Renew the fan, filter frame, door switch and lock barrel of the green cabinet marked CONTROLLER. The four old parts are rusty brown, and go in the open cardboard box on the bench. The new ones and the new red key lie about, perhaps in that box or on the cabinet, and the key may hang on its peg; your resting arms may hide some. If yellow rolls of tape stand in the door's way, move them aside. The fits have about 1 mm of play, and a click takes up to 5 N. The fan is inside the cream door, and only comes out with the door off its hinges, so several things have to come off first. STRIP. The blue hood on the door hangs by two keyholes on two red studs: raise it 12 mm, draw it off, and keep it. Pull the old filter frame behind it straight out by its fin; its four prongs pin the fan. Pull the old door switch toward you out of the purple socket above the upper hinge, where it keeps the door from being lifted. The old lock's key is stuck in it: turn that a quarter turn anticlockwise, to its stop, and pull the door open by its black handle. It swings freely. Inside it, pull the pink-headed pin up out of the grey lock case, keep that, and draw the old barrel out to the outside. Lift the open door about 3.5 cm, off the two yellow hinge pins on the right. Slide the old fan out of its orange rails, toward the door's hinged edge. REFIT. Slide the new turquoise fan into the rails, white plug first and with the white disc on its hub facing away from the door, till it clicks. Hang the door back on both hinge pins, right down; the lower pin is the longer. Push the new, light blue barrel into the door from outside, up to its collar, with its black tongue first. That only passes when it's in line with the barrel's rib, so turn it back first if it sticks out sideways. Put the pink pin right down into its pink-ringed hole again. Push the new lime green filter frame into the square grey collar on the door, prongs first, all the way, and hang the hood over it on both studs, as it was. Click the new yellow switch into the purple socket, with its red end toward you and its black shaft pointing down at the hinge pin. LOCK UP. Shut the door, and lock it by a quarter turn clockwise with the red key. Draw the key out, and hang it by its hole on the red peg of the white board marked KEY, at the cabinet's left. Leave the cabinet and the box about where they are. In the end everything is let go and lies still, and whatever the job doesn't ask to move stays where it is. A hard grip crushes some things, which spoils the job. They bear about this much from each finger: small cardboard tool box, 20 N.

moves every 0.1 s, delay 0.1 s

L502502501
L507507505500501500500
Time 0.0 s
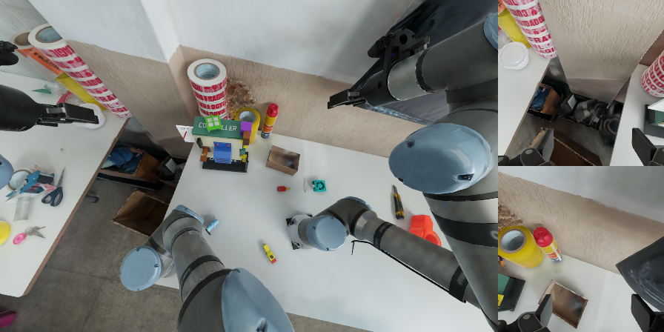C567 R576588339492587548599499517087 L395588310490587549599503516087

L515515511499502501500
L526524519499504501500
L538534525499505502500
L552543531500506502500
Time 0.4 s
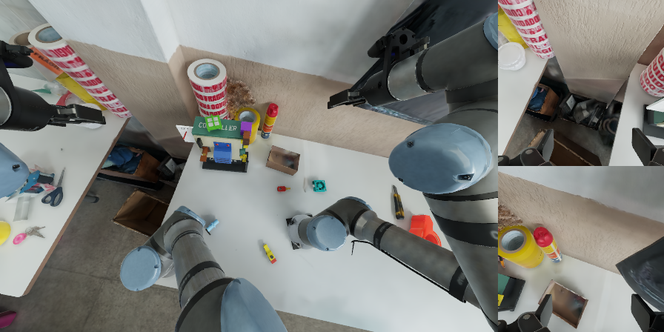C567 R576588339492587548599499517087 L399591313490587549599504514087

L566550533501507503500
L581556532502507503500
L594560528504508503500
L606562521506508502500
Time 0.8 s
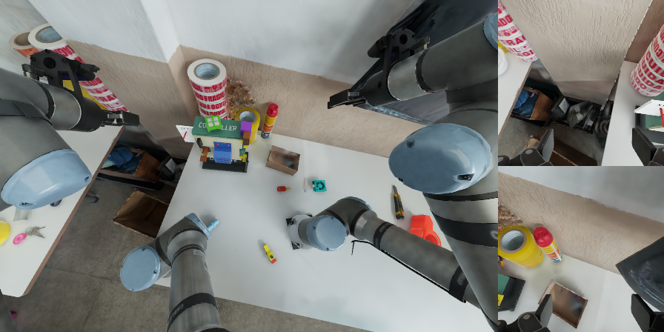C567 R576588339492587548599499517087 L414603321491586550599506508087

L615562511507508501500
L590547504506506500500
L593545494507506499500
L593543485508506498500
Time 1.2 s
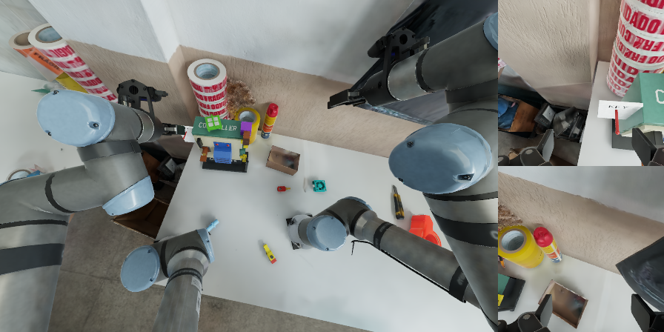C567 R576588339492587548599499517087 L439617325493583555600507503087

L597544475510507497500
L597543467510507496500
L590539461510507495500
L578534460509506494500
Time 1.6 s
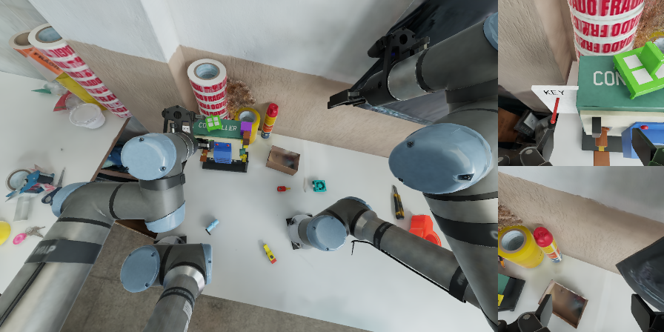C567 R576588339492587548599499517087 L462627320498579561600505497087

L562527463508505494500
L545519470506504495500
L528512480503503497500
L516507488
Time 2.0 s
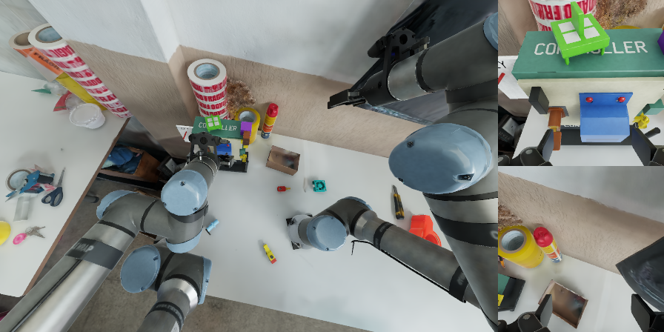C567 R576588339492587548599499517087 L477633311504575566600500493087

L508504493
L504502497
L502502498
hold
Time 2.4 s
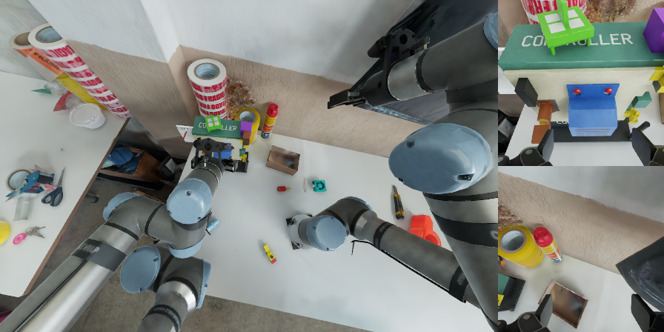C567 R576588339492587548599499517087 L478634310505575566600500493087

hold
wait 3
L500504504
L501509508
L501509508
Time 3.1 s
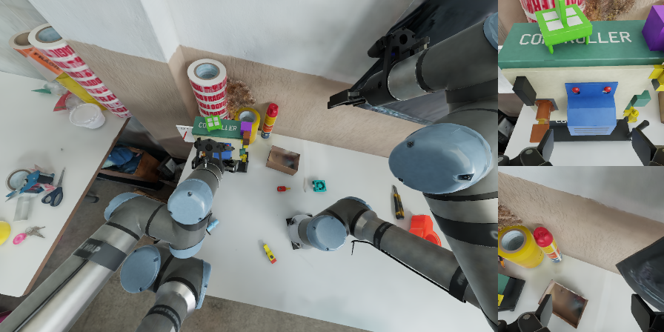C567 R576588339492587548599499517087 L478634310505575566600500492087

L502512511501499499500
L503513512
L503515513
L502513512
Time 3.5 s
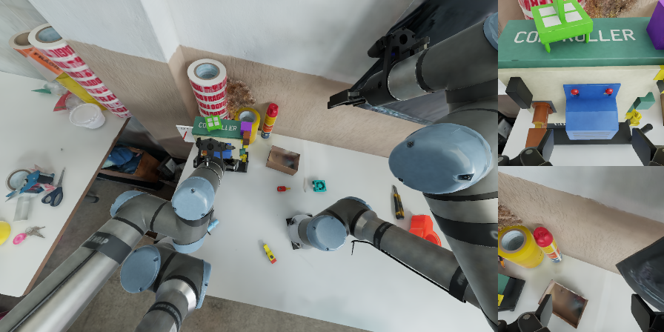C567 R576588339492587548599499517087 L479637313505574567600500493087

L502513512
L502513512
L502513512
L501512510
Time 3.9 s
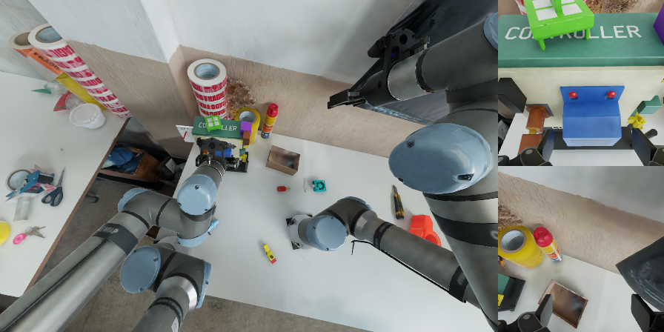C567 R576588339492587548599499517087 L479641316505574567600499493087

L501511509
L501510509
L501509509
L501508508
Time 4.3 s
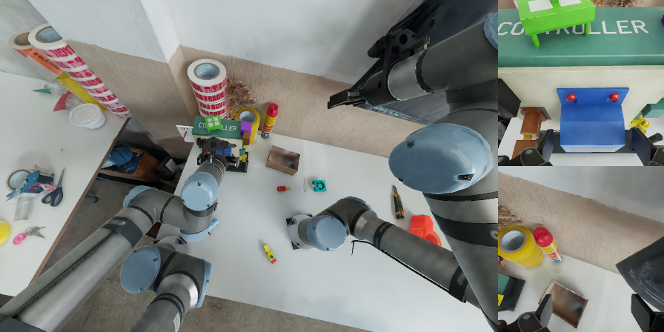C567 R576588339492587548599499517087 L480643318505574567600499493087

L500508507
L500507507
L500507506
L500506505
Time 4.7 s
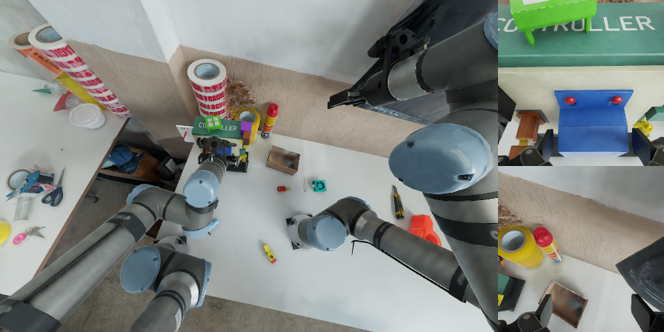C567 R576588339492587548599499517087 L480645320505574567600499493087

L500505505
L501505505
L500503504
L500502503
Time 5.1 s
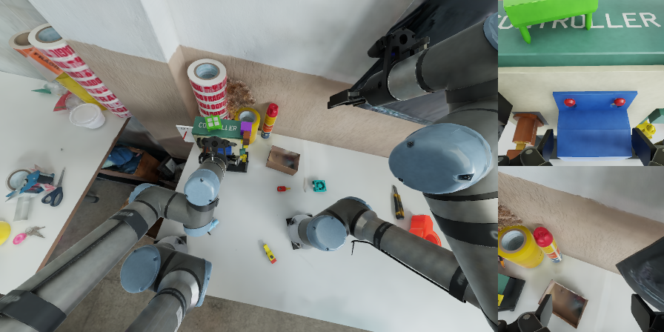C567 R576588339492587548599499517087 L480647321505574567600499493087

hold
L500500501500500500460
L500500501500500500460
L500500500500500500460
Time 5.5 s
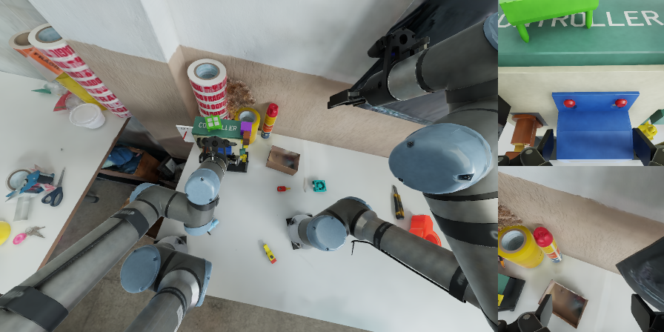C567 R576588339492587548599499517087 L480647321505574567600499493081

hold
L500499500500500500460
L500499500500500500460
L500499500500500500460
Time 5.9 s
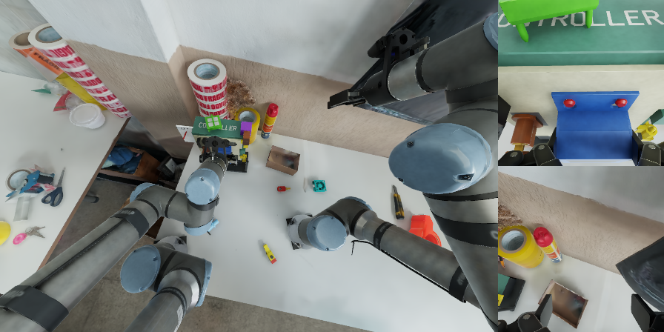C567 R576588339492587548599499517087 L480647321505574567600499493072

L500499500500500500460
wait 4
L500498500
L501496501
L501493501
L500492501
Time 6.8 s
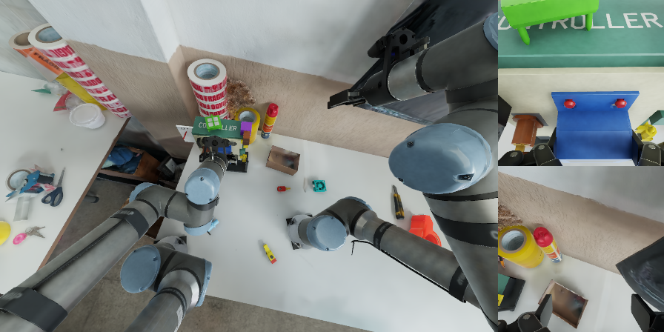C567 R576588339492587548599499517087 L480646321505574567600499493072

L500491500
L500492500
L500494500
L500496500
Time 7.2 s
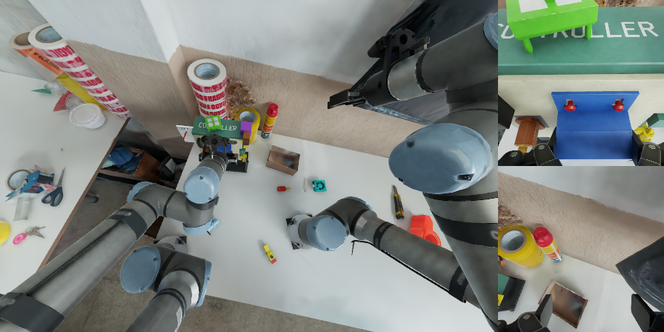C567 R576588339492587548599499517087 L480644321505574567600499493072

L500498500
hold
hold
hold
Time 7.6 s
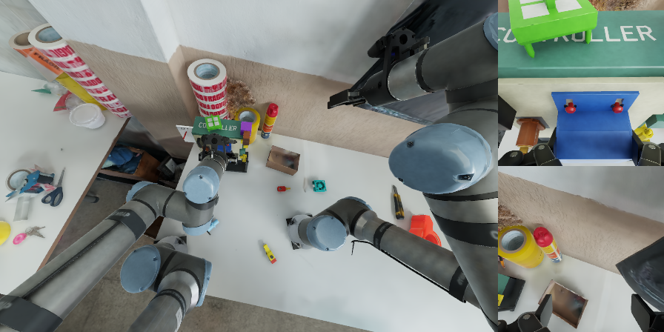C567 R576588339492587548599499517087 L480644321505574567600499493072

hold
L500501499
L500502499
L500502498
L500502498
L499503497
L500503496
L500502496
L500502496
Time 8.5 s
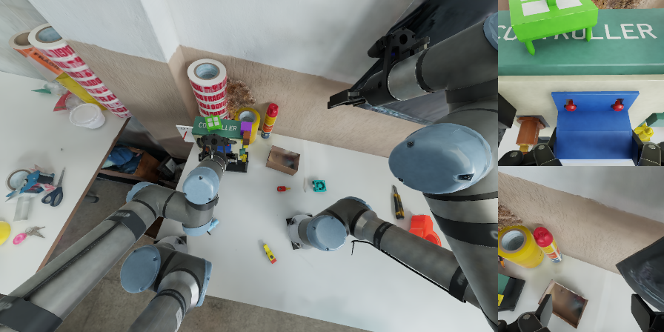C567 R576588339492587548599499517087 L480644321505574567600499493072

L500501495
L500501496
L500501496
L500501495
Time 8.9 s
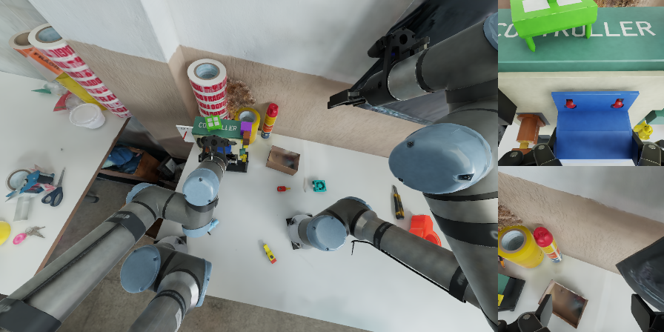C567 R576588339492587548599499517087 L480644320505574567600499493072

L500502496
L500502497
L500502498
L500501498
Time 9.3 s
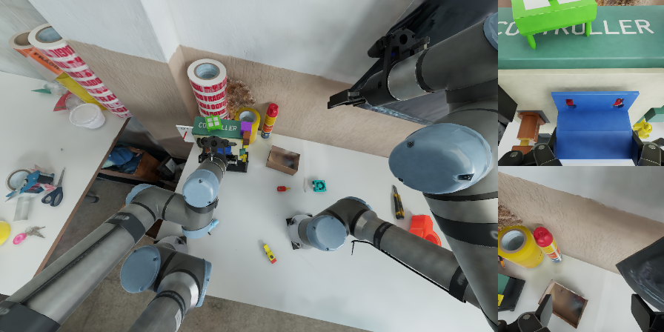C567 R576588339492587548599499517087 L480644319505574567600499493072

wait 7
L500499498
L499497495
L499498490
L498498485
L498499482
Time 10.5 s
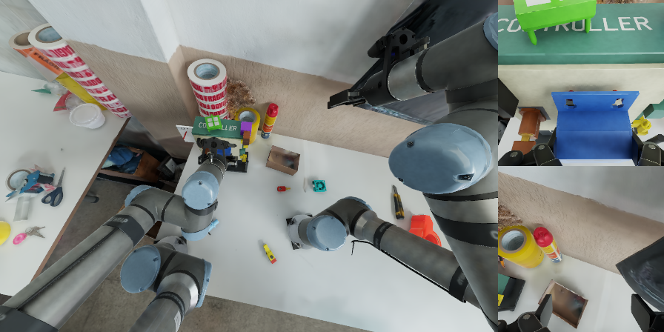C567 R576588339492587548599499517087 L480644317505574567600499493072

L498499485
L498501485500500501490
L497502486
L497503486
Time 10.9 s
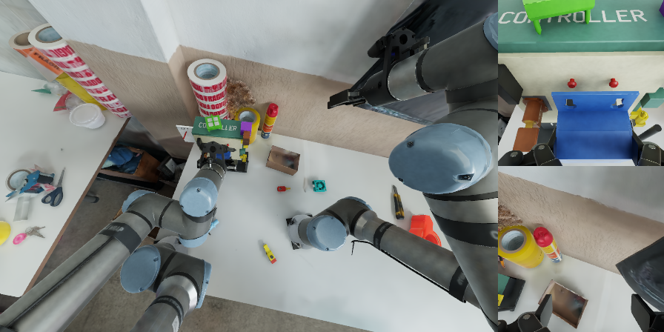C567 R576588339492587548599499517087 L479644313505574567600500493072

L497503486500500502490
L497503487
L498503488
L498503489
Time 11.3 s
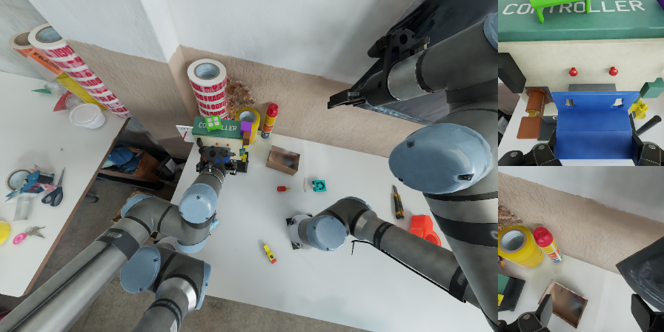C567 R576588339492587548599499517087 L478645310504574567600501493072

L498503491
L498503492
L498502493
L498502494500499501490
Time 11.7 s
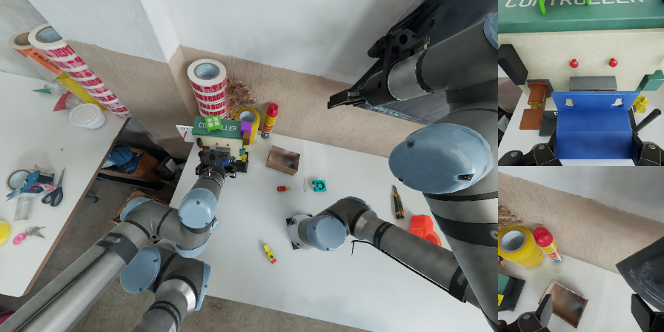C567 R576588339492587548599499517087 L478645308503574567600501493072

L499502494
L499502494
L499502495
L499501495
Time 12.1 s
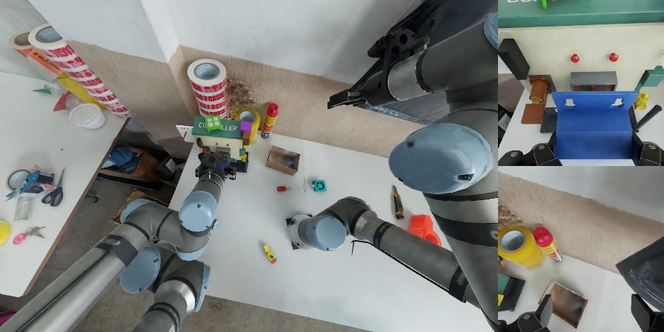C567 R576588339492587548599499517087 L478646307502574567600502494072

L499501496
L499501496
L499501496
L499501497
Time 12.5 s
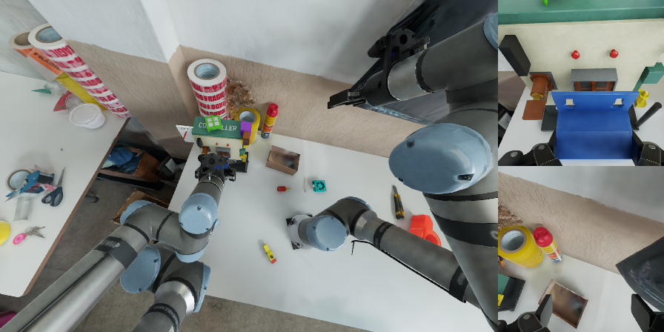C567 R576588339492587548599499517087 L477646306502574567600502494072

L500498498
L500495499
L500495500
L500495500
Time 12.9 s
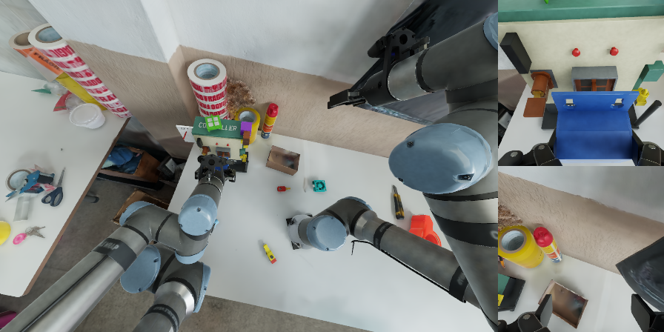C567 R576588339492587548599499517087 L477646305502575567600502494072

L500495501
L500497501
L500498501
L500498501
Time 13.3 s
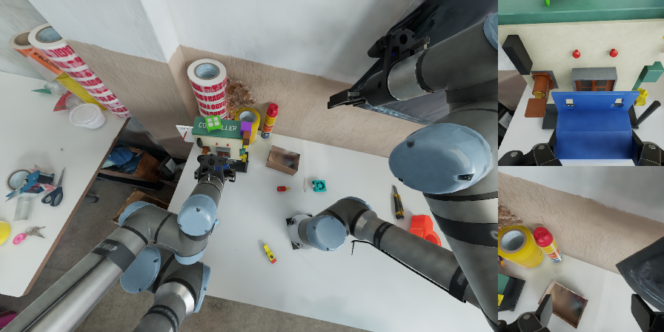C567 R576588339492587548599499517087 L477645305502575567600502494072

L500498501
hold
L503501500500502500490
L511507497499506501490
L522515493497514502490
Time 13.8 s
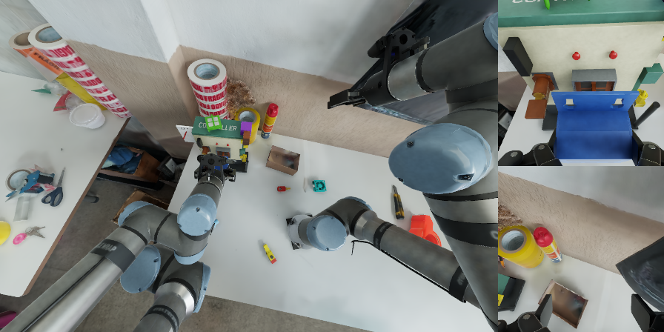C567 R576588339492587548599499517087 L478645305503574567600502493072

L536525486494523504490
L550535478492532505490
L562542469491541506490
L572547459490549506490
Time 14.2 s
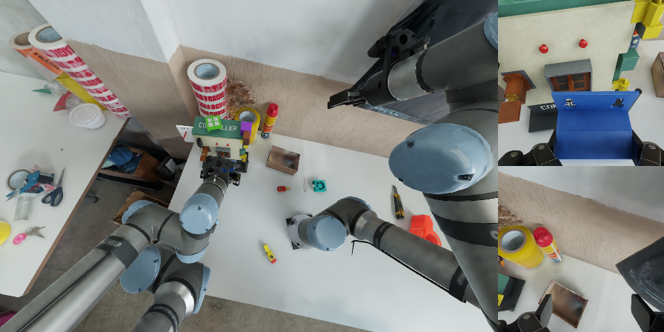C567 R576588339492587548599499517087 L489652301516578560595505469072

L578550449491555505490
L582550439492559503490
L582547431493562501490
L579543424495563498490
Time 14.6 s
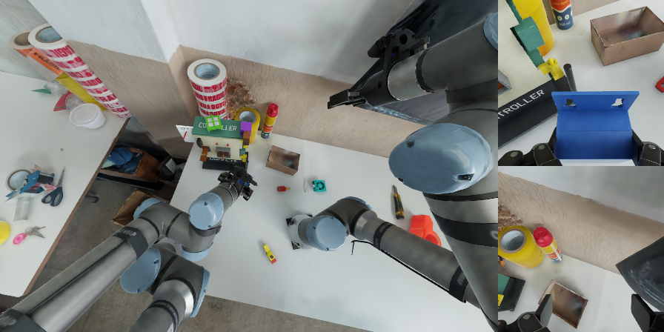C567 R576588339492587548599499517087 L506662291535583544574504433072

L573537419496562495490
L566531418498559492490
L558524419499555490490
L549518424500549489490
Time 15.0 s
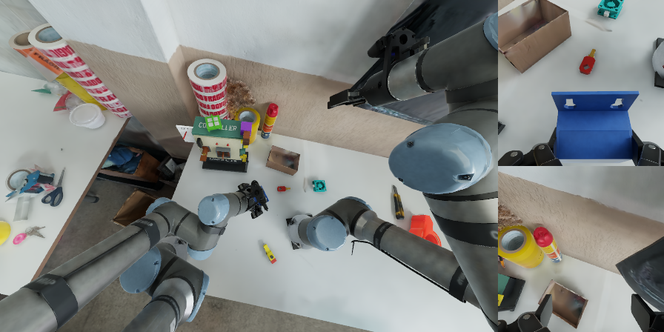C567 R576588339492587548599499517087 L524671273554582518532500405072

L540513432501542489490
L531509444501533490490
L521506458501524492490
L513504472501515495490
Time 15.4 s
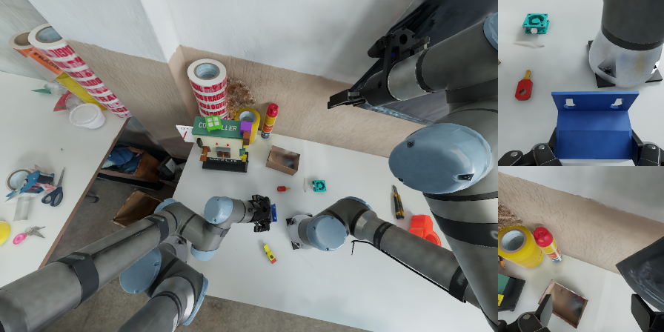C567 R576588339492587548599499517087 L534673257565576498497500400072

L507503483500509497490
L503502490500505498490
L501502494
L500502496
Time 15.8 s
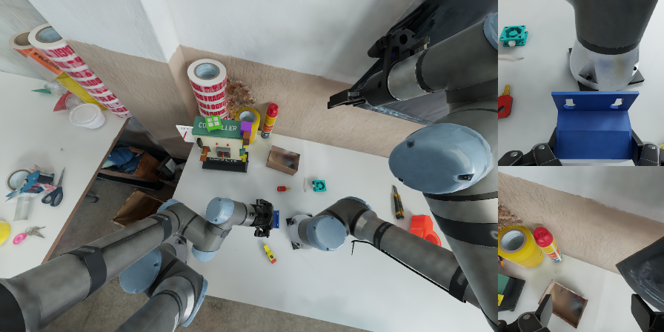C567 R576588339492587548599499517087 L536674254566575494491500400072

L499502497
L499502498
hold
hold
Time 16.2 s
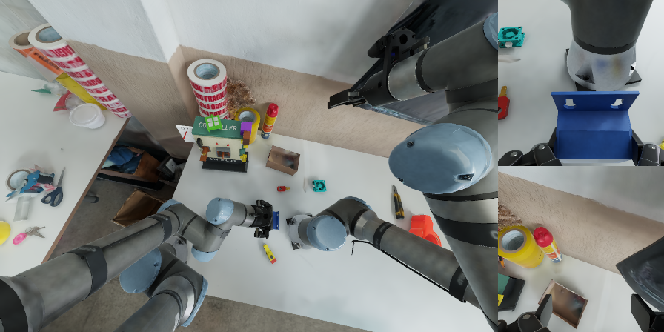C567 R576588339492587548599499517087 L536674253566574494491500400072

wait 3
L500504501
L500510501
L500516500
L500520500
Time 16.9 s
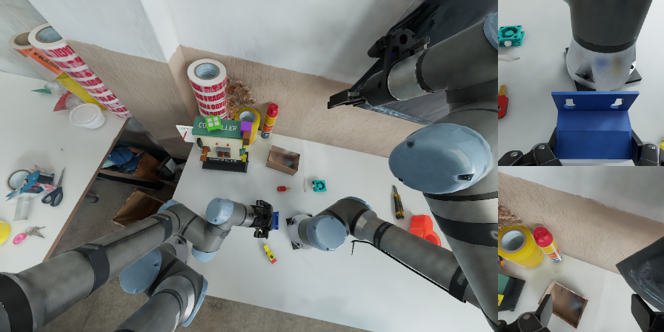C567 R576588339492587548599499517087 L536676253566574494491500400072

L500517500
L500515500
L500513500
L500510500
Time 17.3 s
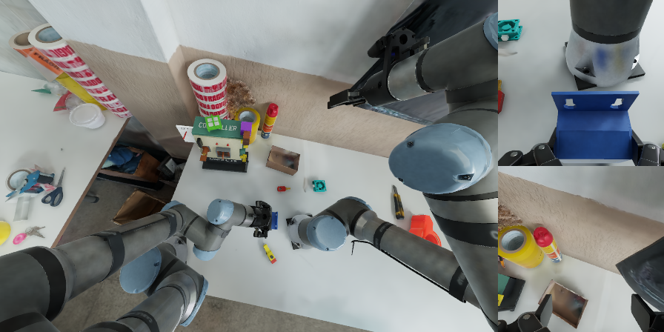C567 R576588339492587548599499517087 L536680253566574494491500400072

L500508500
L500505500500500501514
L500503500500500501514
L500502499500500501514
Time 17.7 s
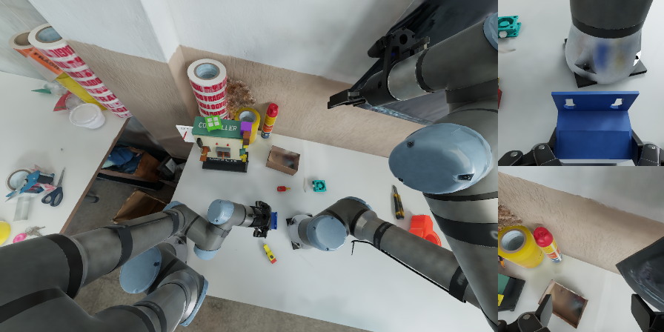C567 R576588339492587548599499517087 L536682254566575494491500400072

L500501499500500500514
L501500500500500500514
L501500500
hold
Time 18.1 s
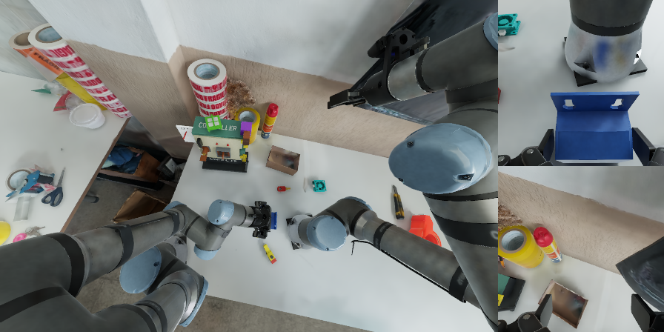C567 R576588339492587548599499517087 L536682253566575494491500400087

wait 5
L497495501
L494489501
L493488501
L491485501
L490483501
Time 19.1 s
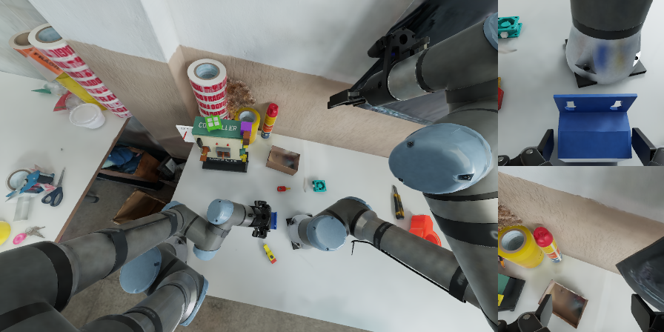C567 R576588339492587548599499517087 L535679254566575494491500400086

L489482501
L489482501
L489482501
L489481501
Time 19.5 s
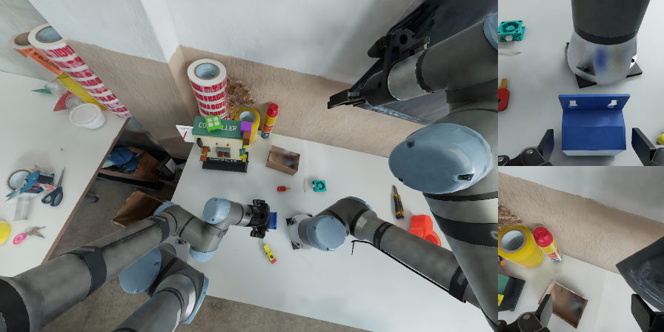C567 R576588339492587548599499517087 L532675254566575494491500400086

L491484500
L493488500
L496493501
L498496501
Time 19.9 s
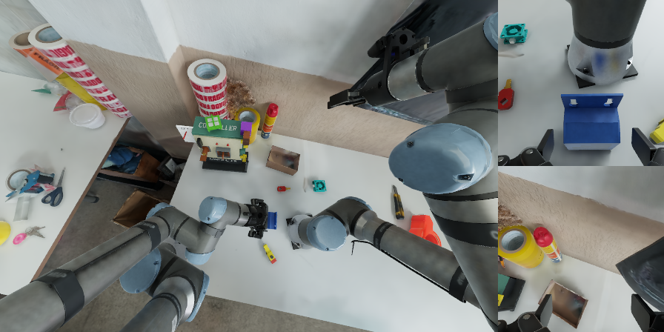C567 R576588339492587548599499517087 L530672254566575494491500400086

L499498501
hold
L498499502500498500500
L496499508500495502500
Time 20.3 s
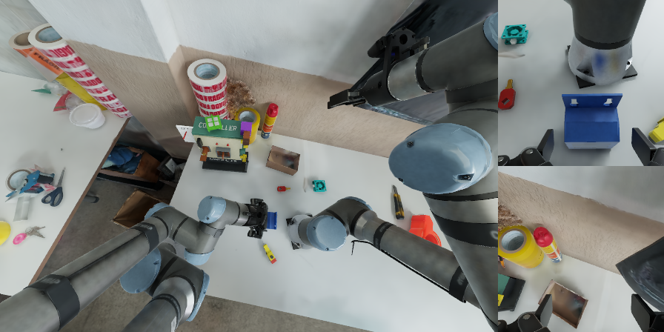C567 R576588339492587548599499517087 L530671254566575494491500400086

L492499518500489504500
L486499529500482506500
L479496542500475508500
L472493554500467509500
